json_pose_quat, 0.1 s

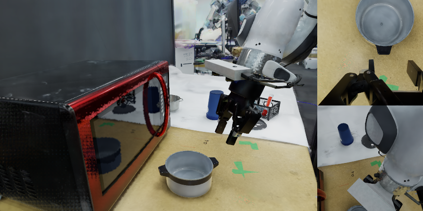R 501 102 125, 23 26 -94, 79 -61 2, 55. Camera 316 577 394, 61 -71 -35, -77 -64 -4
{"arm": {"position": [0.501, 0.102, 0.125], "rotation": [0.067, -0.882, -0.437, -0.162], "gripper": 0.055}}

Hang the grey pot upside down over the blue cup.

{"arm": {"position": [0.498, 0.101, 0.123], "rotation": [0.079, -0.884, -0.432, -0.158]}}
